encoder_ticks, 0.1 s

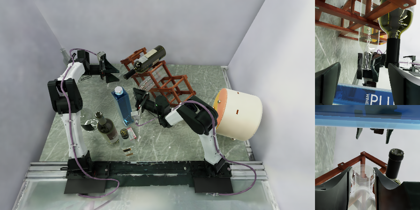R joints 44 124 53 72 -21 -93, 383 91 147, 44 90 3, -6 0 100, 29. L joints 6 137 115 -46 79 -17, 485 196 174, 19 -97 -17, -8 -18 98, 74. Camera -126 -3 854, 52 -4 -85, -1 -100 4
2543,3456,2655,2864,1810,992,29,2116,3607,3361,1525,2947,1859,74

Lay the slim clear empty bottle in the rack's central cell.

2541,3455,2657,2872,1807,988,0,2116,3607,3361,1525,2947,1859,74
